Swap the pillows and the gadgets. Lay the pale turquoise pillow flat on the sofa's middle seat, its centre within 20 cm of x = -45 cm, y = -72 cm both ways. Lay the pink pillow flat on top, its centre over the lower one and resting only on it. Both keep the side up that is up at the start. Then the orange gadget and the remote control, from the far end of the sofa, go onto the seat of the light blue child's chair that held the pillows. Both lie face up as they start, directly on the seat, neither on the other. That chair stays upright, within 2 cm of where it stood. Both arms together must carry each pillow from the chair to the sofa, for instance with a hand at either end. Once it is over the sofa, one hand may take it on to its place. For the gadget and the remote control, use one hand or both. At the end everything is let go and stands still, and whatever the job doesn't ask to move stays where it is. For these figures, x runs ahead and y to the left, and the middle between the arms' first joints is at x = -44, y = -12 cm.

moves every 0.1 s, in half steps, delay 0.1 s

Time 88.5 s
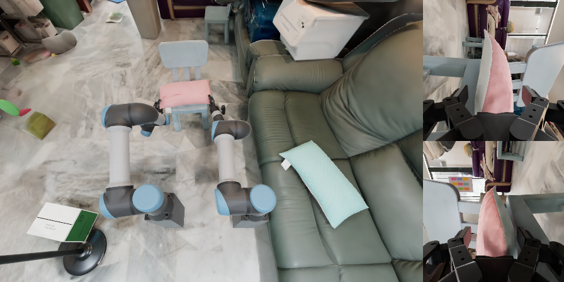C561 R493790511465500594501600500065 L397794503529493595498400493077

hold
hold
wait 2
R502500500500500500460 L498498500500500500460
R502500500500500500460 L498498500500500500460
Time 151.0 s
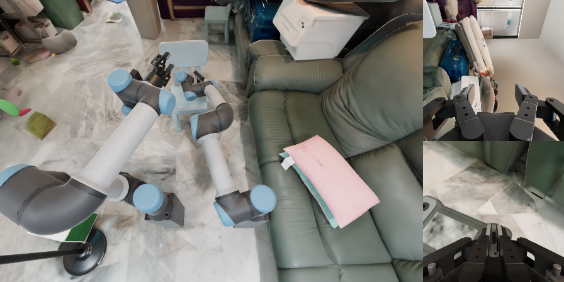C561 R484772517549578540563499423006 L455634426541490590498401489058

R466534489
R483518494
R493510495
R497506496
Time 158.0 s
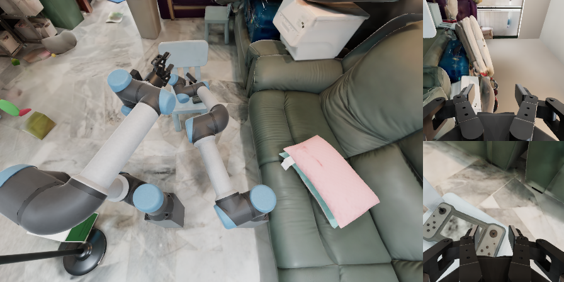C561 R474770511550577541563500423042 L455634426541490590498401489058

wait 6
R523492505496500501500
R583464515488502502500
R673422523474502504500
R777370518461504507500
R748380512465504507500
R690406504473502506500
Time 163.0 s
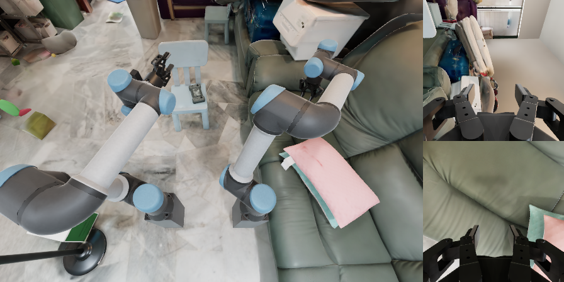C561 R639703433507599486560484421042 L455634426541490590498401489058

R698476293499520508500
R642482343499514506500
R661478294499518508500
R619484338501514506500
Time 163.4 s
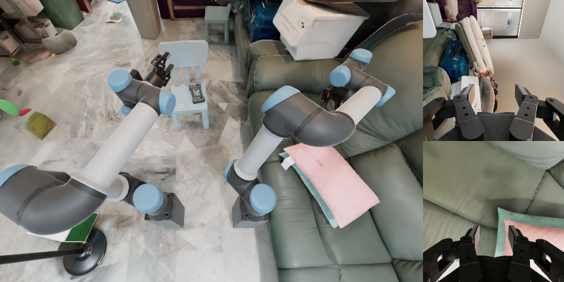C561 R662700411503599485554486417042 L455634426541490590498401489058

R641480281501520508500
R605484328501516506500
R621480267501520508500
R588484318501514506500
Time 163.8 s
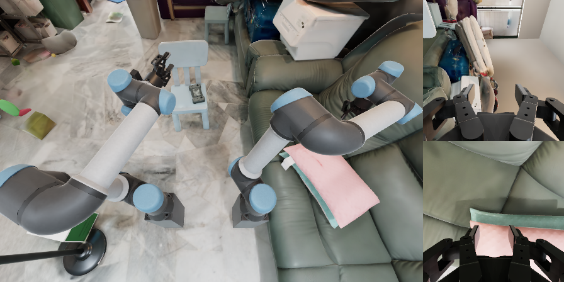C561 R677698388499599485549487414042 L455634426541490590498401489058

R598480256503518508500
R571486311503514506500
R573482252503520506500
R550486307503516504500
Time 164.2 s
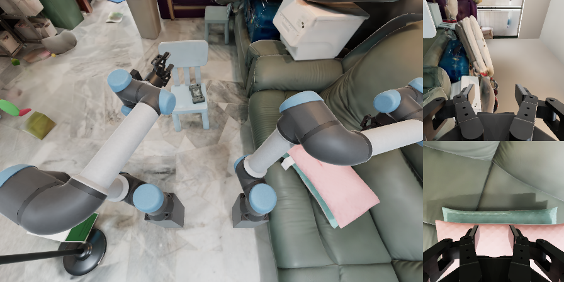C561 R689695363495599486543489410042 L455634426541490590498401489058

R548482251503520506500
R534480209505522507500
R523484257505518505500
R506482225507522507500
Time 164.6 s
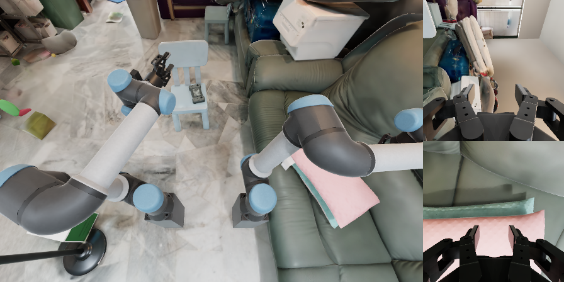C561 R695693334492599488536491407042 L455634426541490590498401489058

R498486298505516505500
R482484270505518505500
R466484250507520505500
R468488296505516503500
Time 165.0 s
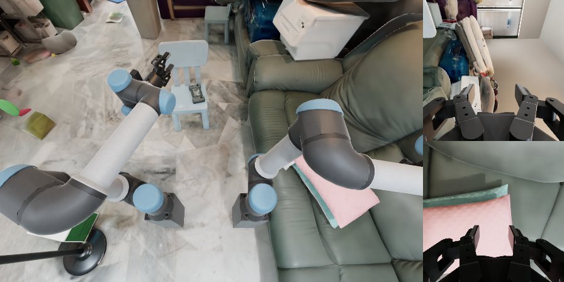C561 R695691305489599491529494404042 L455634426541490590498401489058

R452486283506518503500
R438486284506518503500
R426486282506520503500
R417488293506520503500
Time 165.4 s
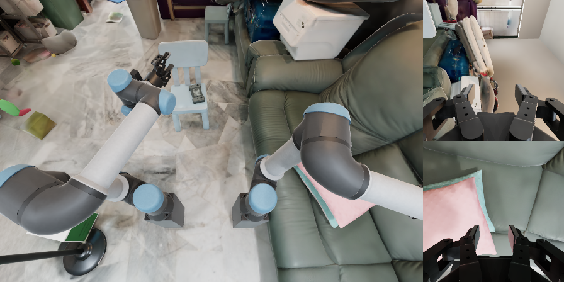C561 R690689278487599494521497402042 L455634426541490590498401489058

R419490319506518501500
R427492355506514501500
R445494397504510501500
R463496434502506500500
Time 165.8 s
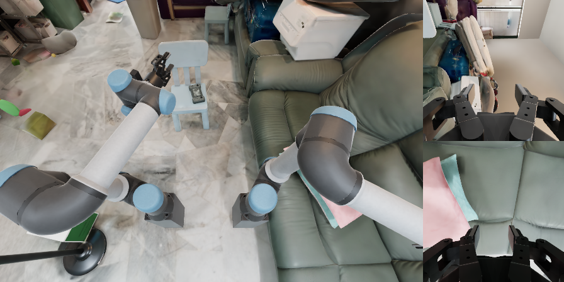C561 R681688256486599498514500401042 L455634426541490590498401489058

R479498463
R489500481
R495500491
R499502496
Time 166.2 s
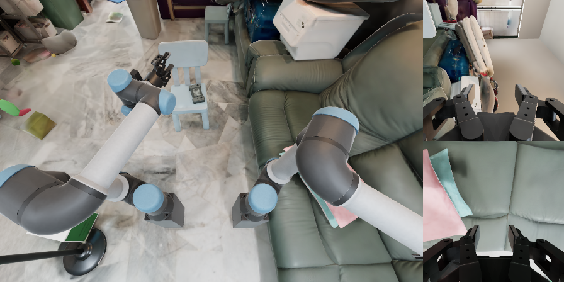C561 R677687250486599499512500401042 L455634426541490590498401489058

hold
hold
R509502491
R525508462502500500500
R551518418504500499500
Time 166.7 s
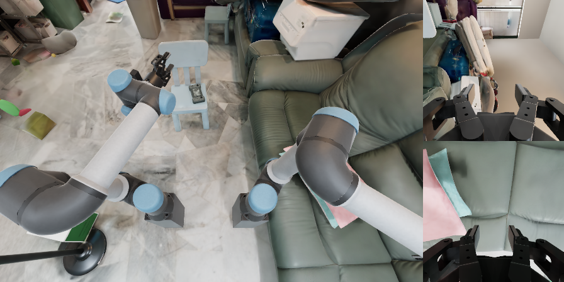C561 R677687249486599499512500401042 L455634426541490590498401489058

R580534362506500499500
R604556304508500497500
R617582250510500497500
R594572291508500497500
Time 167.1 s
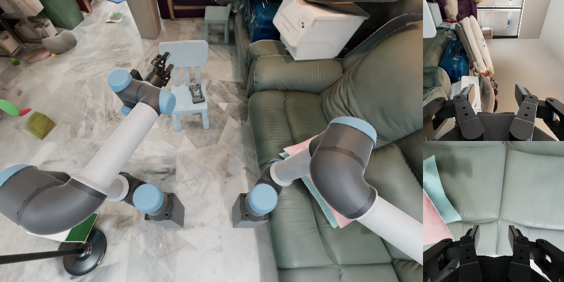C561 R685691235486599501512502401042 L455634426541490590498401489058

R590596259507500495500
R562576322506500497500
R559604282505500495500
R550636245507498495500
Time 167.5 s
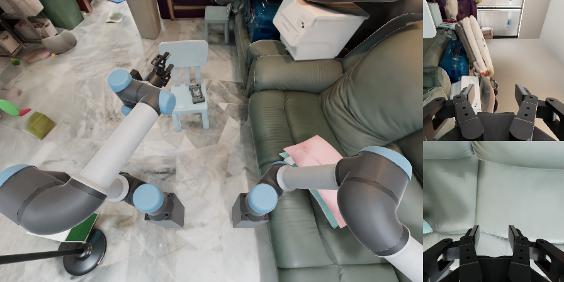C561 R696700209488599504512505401042 L455634426541490590498401489058

R537616289505498495500
R525644260505498495500
R514612324505500495500
R501634304505500495500
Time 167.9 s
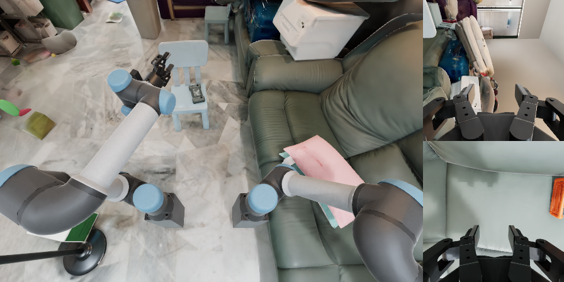C561 R701714182490599506513507401042 L455634426541490590498401489058

R488652294505500495500
R487626334
R479632335503500495500
R474622358
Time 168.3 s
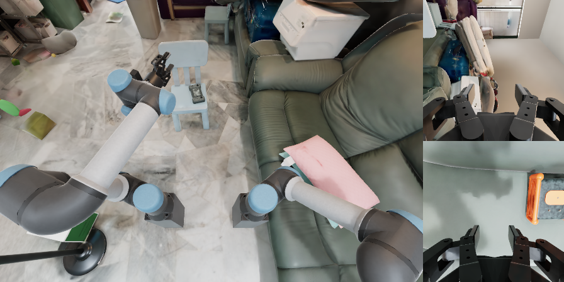C561 R700730159492599508513509401042 L455634426541490590498401489058

R476602386
R483576420
R489550451
R494530475
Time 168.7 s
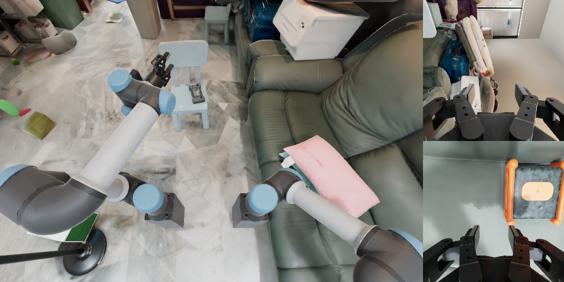C561 R698741145493599508513509401042 L455634426541490590498401489058

R498518488
R501512496
R502508498
R502504500
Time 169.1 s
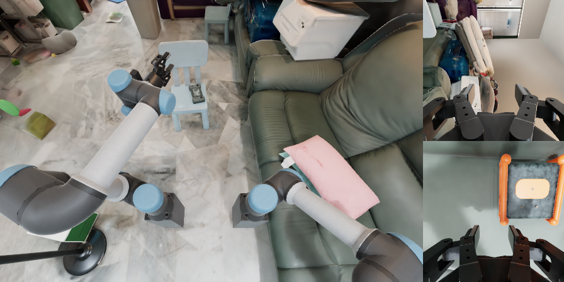C561 R697744142493599509513509401042 L455634426541490590498401489058

hold
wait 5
R497508496502500498500
R497518490
R494526487
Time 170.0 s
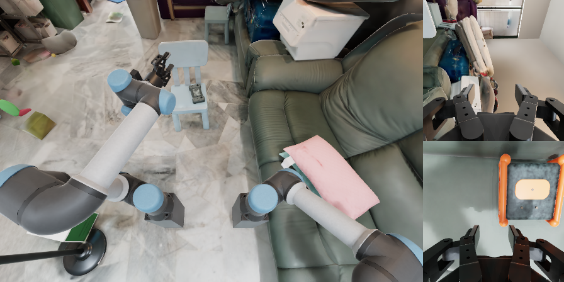C561 R697744142493599509513510401042 L455634426541490590498401489058

R494534483
R494536483502500498500
R493534481
R494532483
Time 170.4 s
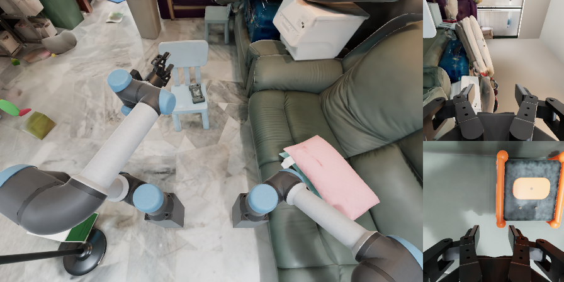C561 R697748141494599510513510401042 L455634426541490590498401489058

R494530487
R497528490
R497526494
R498526498
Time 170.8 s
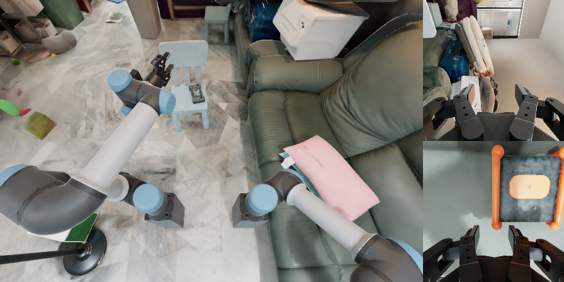C561 R696751139495599510513511401042 L455634426541490590498401489058

R498524500
R498524500
R498522500
R498522500
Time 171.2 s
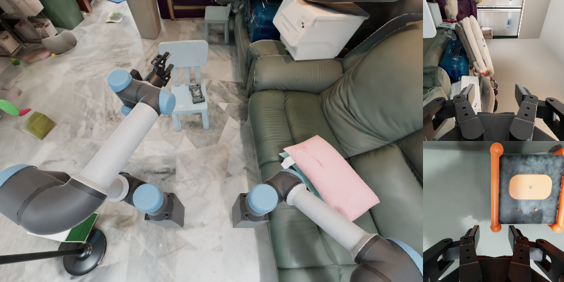C561 R696753139495599510513510401042 L455634426541490590498401489058

R498520500
R498520500
R498518500
R498518502
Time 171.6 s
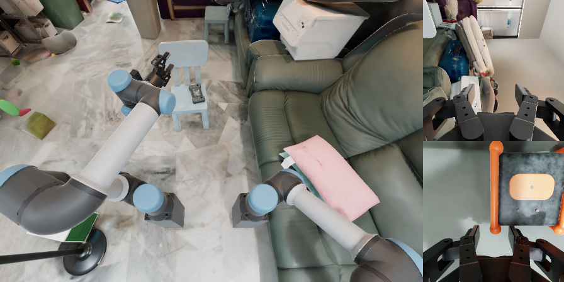C561 R696754139495599510513510401042 L455634426541490590498401489058

R498518502
R498516502
R498516502
R498516500
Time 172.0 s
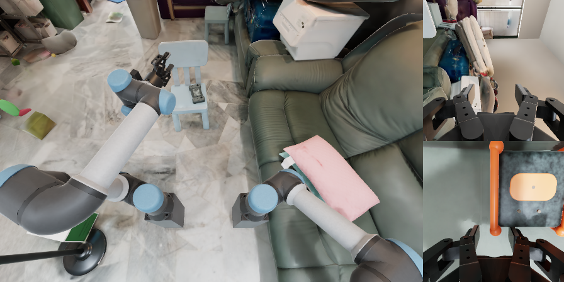C561 R696756139495599510513510401042 L455634426541490590498401489058

R498514500
R500514500
R500514502
R502514502
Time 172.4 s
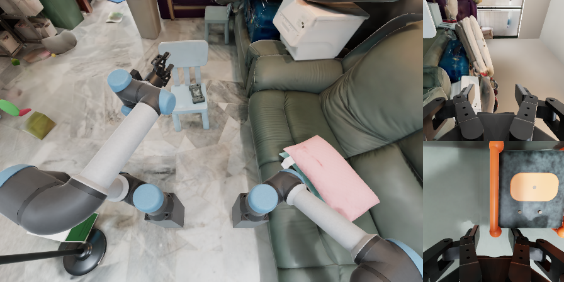C561 R696756139495599510513510401042 L455634426541490590498401489058

R502514502
R502514502
R502512502
R502510502
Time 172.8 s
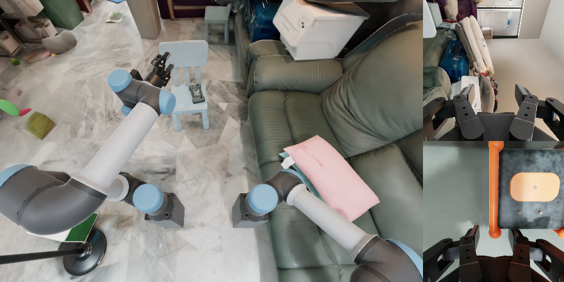C561 R696757139495599510513510401042 L455634426541490590498401489058

R502508502
R502506502
R502504502
R502504502
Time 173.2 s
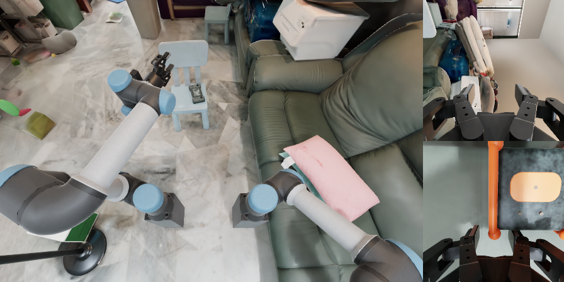C561 R696758139495599510513510401042 L455634426541490590498401489058

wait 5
R500502502502500500460
R500502502502500500460
R500500502502500500460
R502500502
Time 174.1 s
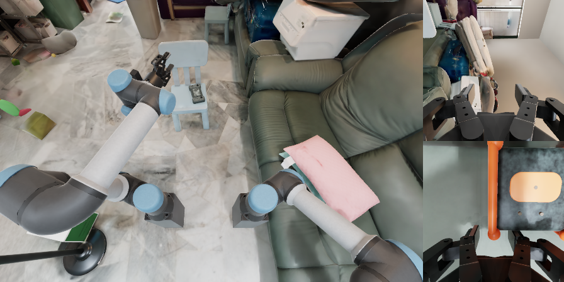C561 R696759139495599510513511401037 L455634426541490590498401489058

R502500502500500500468
R502498502500500500484
R502498500500500498487
R502498500500500498487
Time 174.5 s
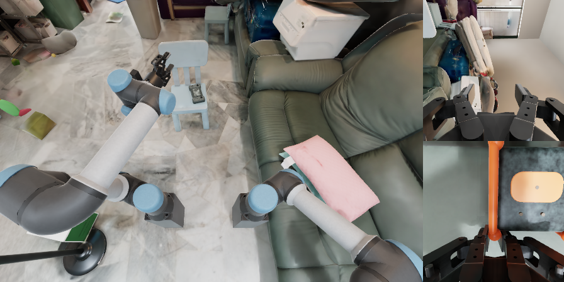C561 R696759139495599511513511401013 L455634426541490590498401489058

R502498500500500498487
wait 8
R498486500
R496474501
R494462503
R492452503
R490442503
R490436503
R490434501
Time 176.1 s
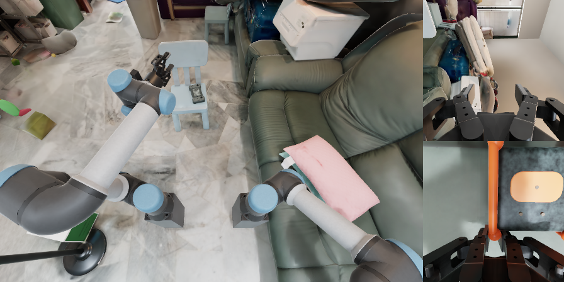C561 R695756140495599511513512402013 L455634426541490590498401489058

R490436499
R484438500
R480440501
R474440502
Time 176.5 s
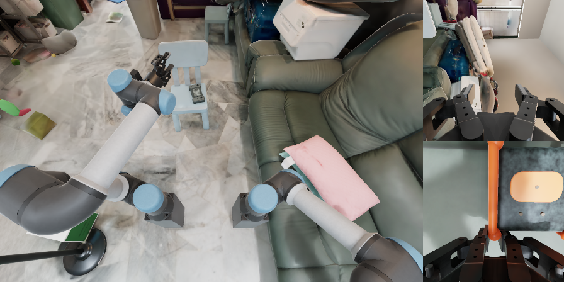C561 R695751141495599512513512402013 L455634426541490590498401489058

R472440502
R470440502
R468440502
R468440504
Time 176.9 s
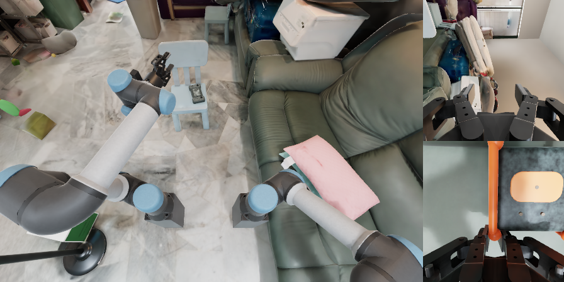C561 R692746142495599512513512402013 L455634426541490590498401489058

R468442504
R476452501
R482462498
R488472498
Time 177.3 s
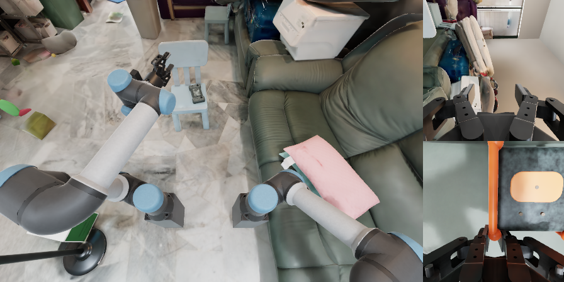C561 R689741143495599512513512402013 L455634426541490590498401489058

R491478495
R493480495
R493482495
R495488497
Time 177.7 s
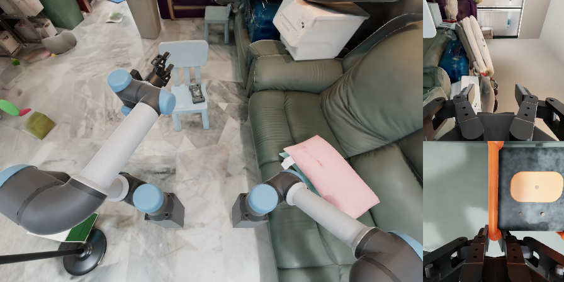C561 R688739143496599511513512402013 L455634426541490590498401489058

R498492498
hold
hold
R502504500
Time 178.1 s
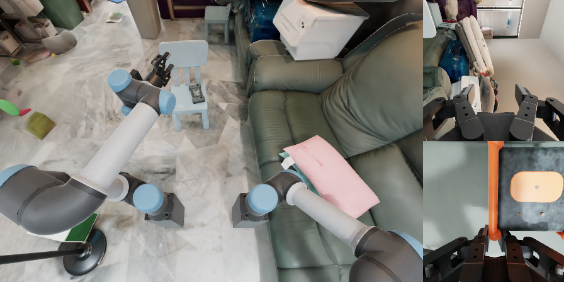C561 R687737142496599511513511401013 L455634426541490590498401489058

R502504500
R502504500
R502504500
R502504500
R502504500
R502504500
R502504500
R497492508
R486456532502494502490
R469406569503486504490
R447348616505478505490
R422300664505470505490
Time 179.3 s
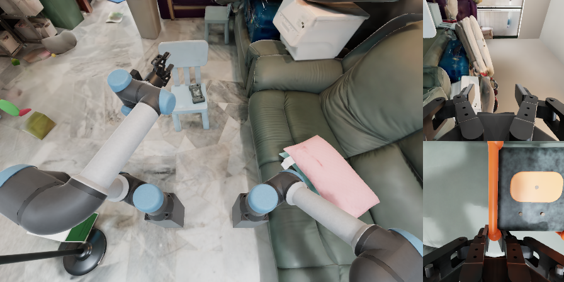C561 R686734145495599511515512402013 L455634426541490590498401489058

R433330643505474503490
R411314676505470505490
R432364635505478503490
R410350670505474503490
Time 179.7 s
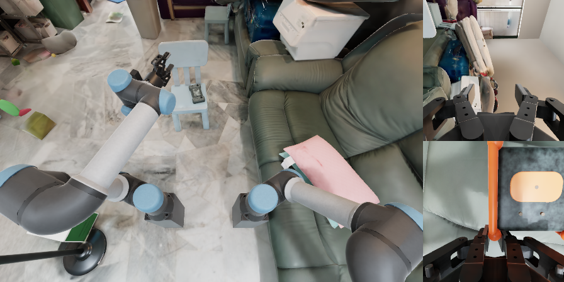C561 R678713163492599512526514404013 L455634426541490590498401489058

R390344699507470505490
R406374668505474503490
R393376688505472505490
R389390689505472503490
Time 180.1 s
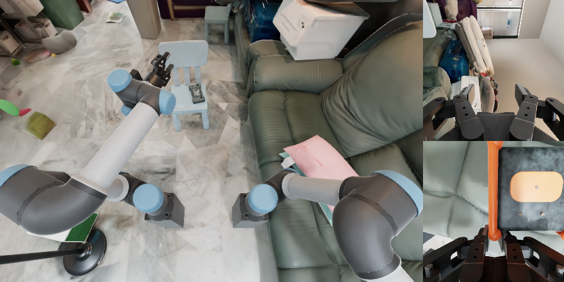C561 R667696183489598514536517408013 L455634426541490590498401489058

R392406682506474503490
R408426652505478503490
R434452608505484503490
R459472566502490502490
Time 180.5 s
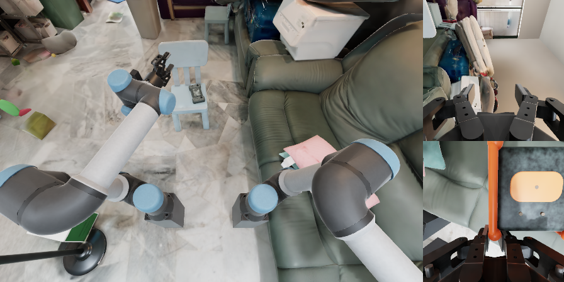C561 R656684203486598514545519413013 L455634426541490590498401489058

R475486538
R487492520
R492496513
R493496509
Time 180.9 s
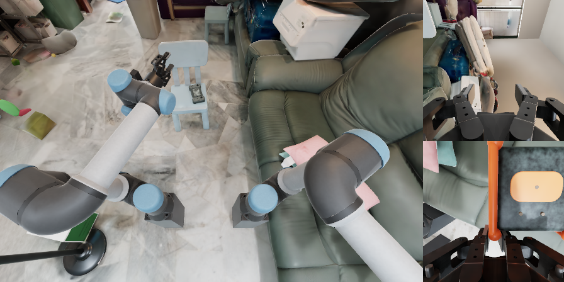C561 R652682208485598515547520414013 L455634426541490590498401489058

R495498507
R497498505
hold
hold
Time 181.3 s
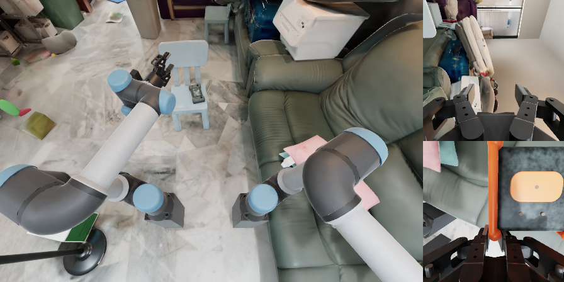C561 R651681209485598515548520414013 L455634426541490590498401489058

hold
R506500503
R521498517500496500490
R542494541500488500490
R568490571500480498490
R596484608500472498490
